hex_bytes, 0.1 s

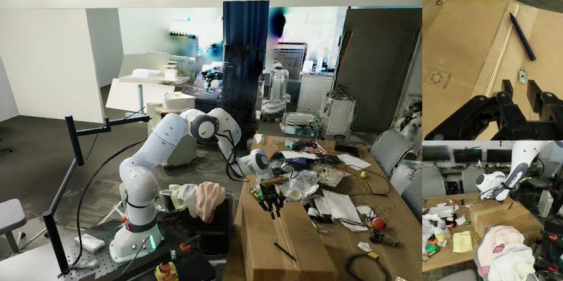R 324 869 1007, 21 72 -66, -96 2 -29, 24. Camera 1215, 0 41 91, 100 0 0

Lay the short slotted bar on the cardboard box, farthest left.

8057FA8108078097FBB9D
